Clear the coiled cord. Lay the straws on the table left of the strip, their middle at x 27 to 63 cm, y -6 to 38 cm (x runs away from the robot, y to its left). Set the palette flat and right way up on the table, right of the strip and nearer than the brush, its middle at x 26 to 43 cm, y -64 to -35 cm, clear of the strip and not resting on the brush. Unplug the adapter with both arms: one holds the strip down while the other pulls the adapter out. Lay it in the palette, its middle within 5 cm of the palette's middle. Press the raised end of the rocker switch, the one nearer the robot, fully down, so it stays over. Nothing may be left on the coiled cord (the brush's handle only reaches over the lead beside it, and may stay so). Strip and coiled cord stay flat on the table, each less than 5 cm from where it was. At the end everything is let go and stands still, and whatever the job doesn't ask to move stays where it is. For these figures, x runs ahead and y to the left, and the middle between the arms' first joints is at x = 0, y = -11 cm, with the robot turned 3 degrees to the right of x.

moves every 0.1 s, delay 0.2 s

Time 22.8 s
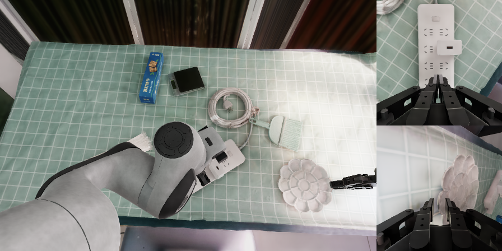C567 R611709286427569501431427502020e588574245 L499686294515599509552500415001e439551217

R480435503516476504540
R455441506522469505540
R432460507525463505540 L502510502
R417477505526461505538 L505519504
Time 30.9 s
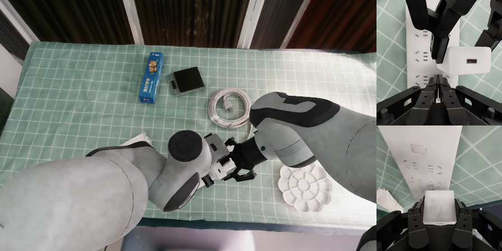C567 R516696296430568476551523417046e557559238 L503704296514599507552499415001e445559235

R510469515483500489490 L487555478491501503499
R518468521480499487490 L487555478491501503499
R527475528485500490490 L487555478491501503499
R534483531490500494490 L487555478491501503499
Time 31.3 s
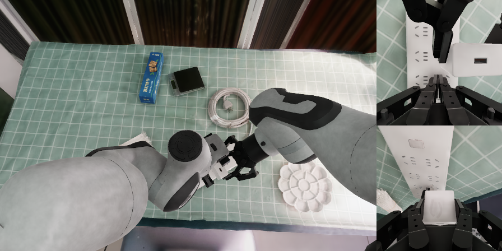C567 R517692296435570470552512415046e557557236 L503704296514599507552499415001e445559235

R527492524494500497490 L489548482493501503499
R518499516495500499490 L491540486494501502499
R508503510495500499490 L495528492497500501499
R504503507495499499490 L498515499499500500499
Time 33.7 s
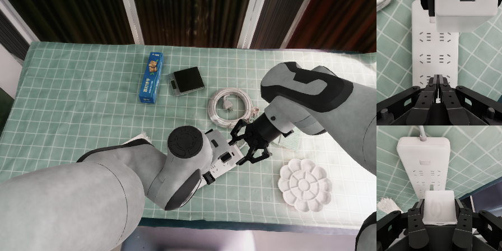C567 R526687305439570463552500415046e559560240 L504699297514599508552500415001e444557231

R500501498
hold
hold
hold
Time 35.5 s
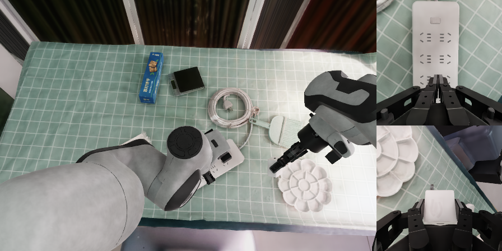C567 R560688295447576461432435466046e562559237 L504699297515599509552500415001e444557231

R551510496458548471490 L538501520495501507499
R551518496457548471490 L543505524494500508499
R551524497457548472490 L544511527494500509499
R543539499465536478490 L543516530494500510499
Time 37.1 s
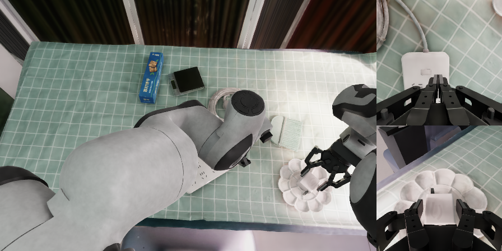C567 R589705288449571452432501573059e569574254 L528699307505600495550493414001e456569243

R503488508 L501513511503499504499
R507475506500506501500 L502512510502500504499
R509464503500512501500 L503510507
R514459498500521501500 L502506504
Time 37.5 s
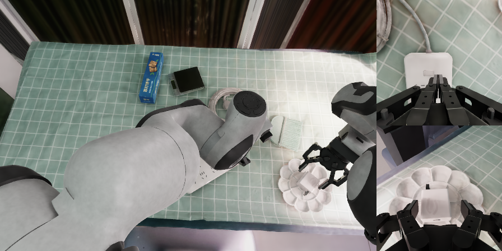C567 R589705291449571452432501573068e570574254 L527701309503600497551496414001e457569243

R517457493501528502500 L500501502
R518458490501532502500 L498498500
R516461486501532502500 L497495499
R506471485501523502500 L497496498
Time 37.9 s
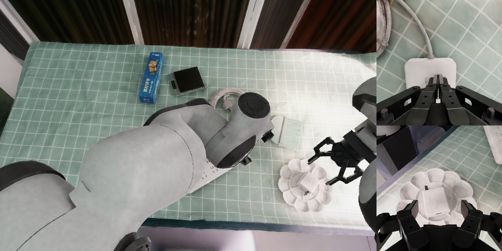C567 R594697293441571463448502585068e572572251 L529704310501600498551498414001e459572245

R497480487501513502500 L498496498
R490487490500506502500 L498496497
R488492493 L498496498
R489494494 L498496498
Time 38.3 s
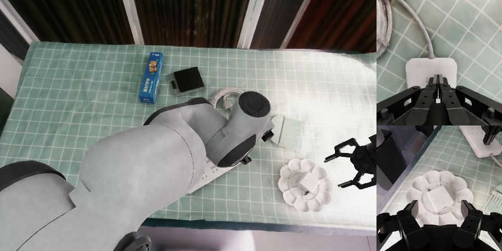C567 R600691291434571477468501595068e574567245 L528703310501600498551498414001e459572245

R490494494 L498496498
R492493494 L498497498
R495493496 L498498498
R497494498 L498499497
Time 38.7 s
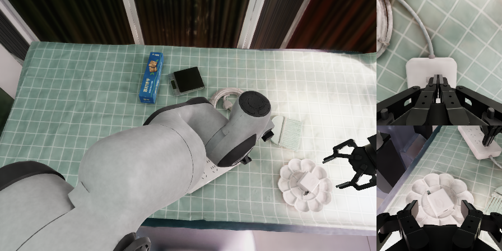C567 R598690291433570478470501595068e574567244 L528703310501600498551498414001e459572245

R500497499 L498500497
L499501497
R502503500
R502504500
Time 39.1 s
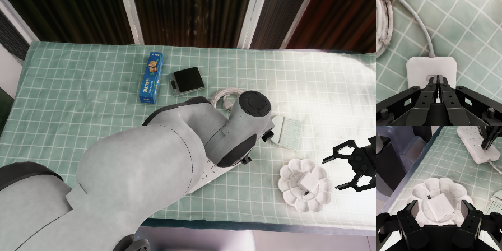C567 R596688290432570479470500595068e573565242 L528702310500600498551498414001e459572245

R503504500
R503504500
R503504500
R503504500
R503503500
R502503500
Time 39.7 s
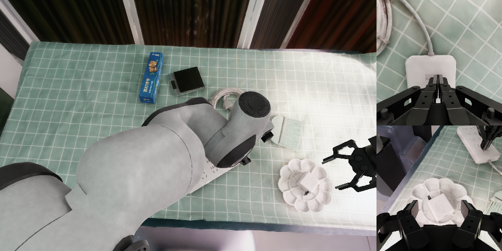C567 R596688290432570479470500596068e573565242 L528702310500600497551498414001e458571245

R502503500
R502503500
R502502500
hold
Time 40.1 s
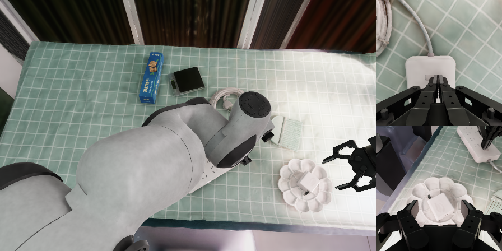C567 R597689290432570479470500596068e573565242 L528702310501600498551498414001e458571244

hold
R502499501
R502499501
R501499501 L500503500
R501499501 L500505500
L500507500
L500508501
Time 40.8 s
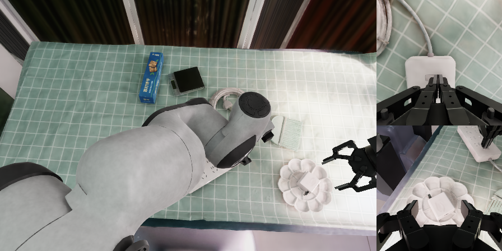C567 R597689290432570479470500596068e573565242 L528703310501600498551498414001e458571244

L501508502
L501509502
L501510503
L501511503
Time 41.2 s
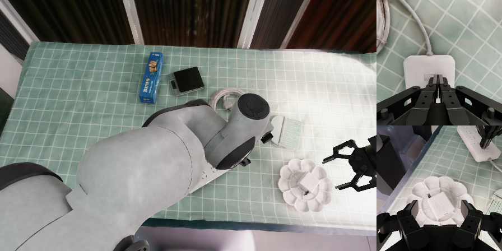C567 R597689290432571479470500596068e573565242 L528703309501600498551498414001e458571244

L499519500499499500499
L497528498498499501499
L495539494496499502499
L492550491494500503499
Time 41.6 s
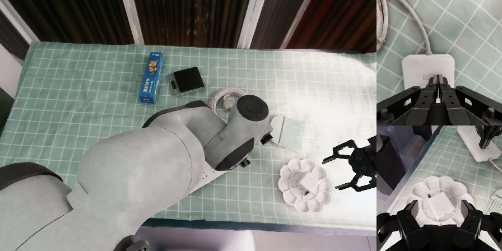C567 R597689290432571479470500596068e573565242 L527704308501600498551497414001e458571245

L489558488493500504499
L487567485492500505499
L487567485492500505499
L487567485492500505499
L489558488493500504499
L491549491494500503499
L495533495496500502499
L499517500498500501499
L501508503499500501499
L503500506500499500499
L501488505
L500477504
L483471494503499496499
L466468482505499491499
L449472469508500486540
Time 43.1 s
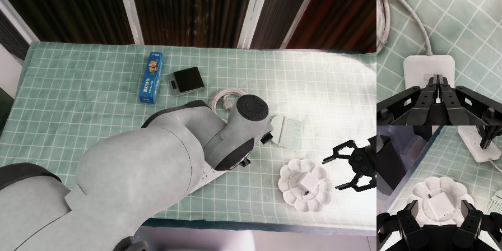C567 R597689290432570478470500595068e573565242 L528702309502600499551498414001e457570243

L436477460510500482540
L429481456512500481540
L436483460511500483540
L444487468510500488540
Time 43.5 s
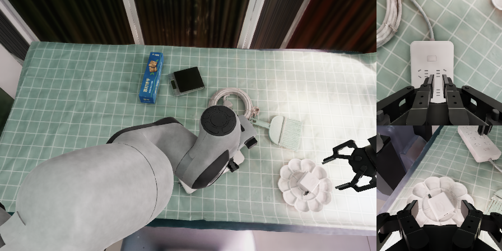C567 R597689290432570478470500595068e573565242 L518695304518598508551497414020e448561235

L457488477509500492540
L473491486507501495537
L481491490506501494525
L488492493504501495514
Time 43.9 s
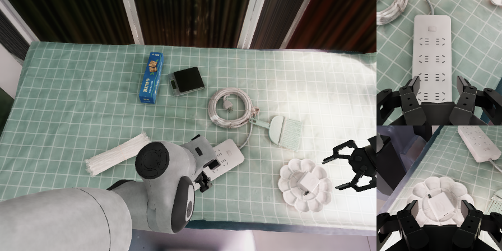C567 R597689290432570478470500595068e573565242 L501692294531593518552499414065e439553225

L494494497503501496500
L498495500501500497500
L503496502
L505497502
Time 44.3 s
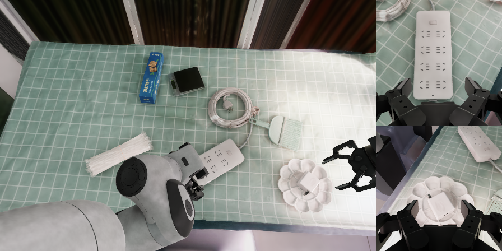C567 R597689290432570478470500595068e573565242 L496691291534591522551501414085e436552223

L506497501
L506497501
L507497502
L506497503
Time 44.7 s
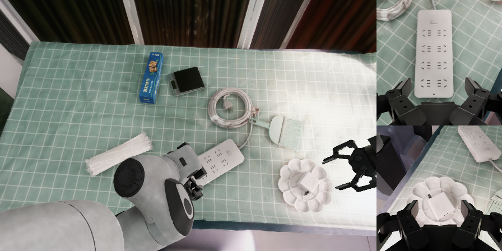C567 R597689290432570478470500595068e573565242 L495691291535591522551501414085e435552222

L505497503
L504499501
L502500500
hold
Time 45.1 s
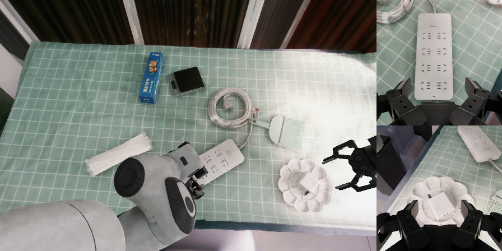C567 R597689290432570478470500595068e573565242 L496690292536591522552501414085e435552222

hold
hold
hold
hold
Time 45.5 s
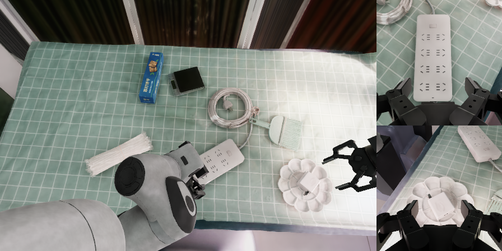C567 R597689290432570478470500595068e573565242 L497690291536591522551500414085e435552222

hold
hold
hold
hold
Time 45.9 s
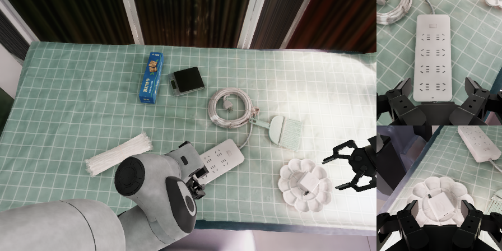C567 R597689290432570478470500595068e573565242 L497690291536591522551500414085e435552222

hold
hold
hold
hold
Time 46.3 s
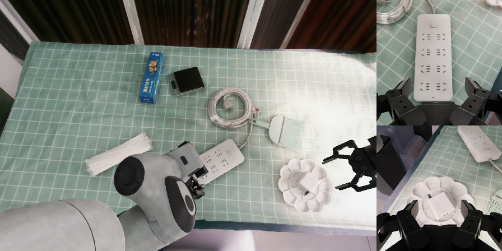C567 R597689290432570478470500595068e573565242 L497690292536591522551500414085e435552222

hold
hold
hold
hold
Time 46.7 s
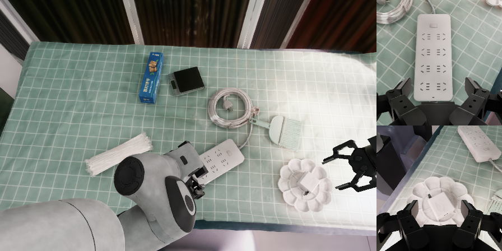C567 R597689290432570478470500595068e573565242 L497690292536591522551500414085e435552222

done
